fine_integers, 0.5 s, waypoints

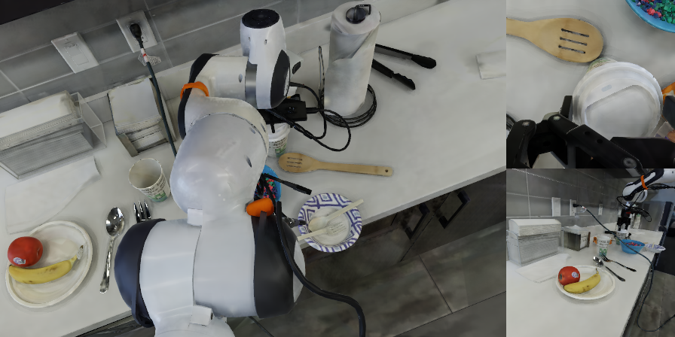R 677 -219 118, 0 0 -100, 18 98 0, 88. Camera 95 -143 954, 50 0 -87, -21 -97 -12
67720,-21860,11820,-2822,-31260,-53,8800

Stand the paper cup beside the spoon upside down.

67363,-21134,16808,-1959,-31491,362,8800
